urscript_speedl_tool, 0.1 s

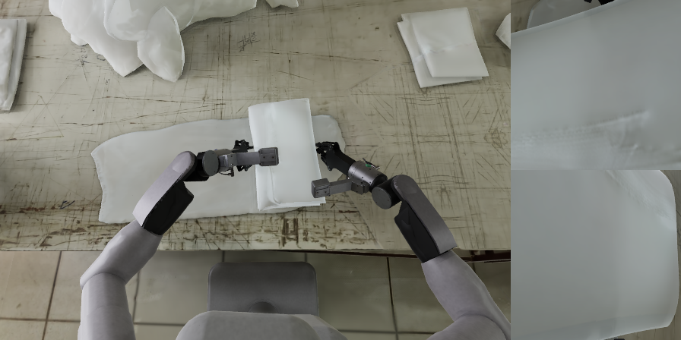R 174 896 367, -54 51 67, -6 -82 57, 12. L -33 895 351, 42 80 43, 10 43 -90, 26. Camera 974, -2 95 32, 100 2 0

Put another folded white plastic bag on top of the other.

speedl(in_tool([-0.076, 0.006, -0.046, -0.10, -0.06, 0.39]), a=5) # right
rq_move(208) # right
speedl(in_tool([-0.062, -0.039, -0.088, 0.05, -0.01, 0.00]), a=5) # left
rq_move(156) # left
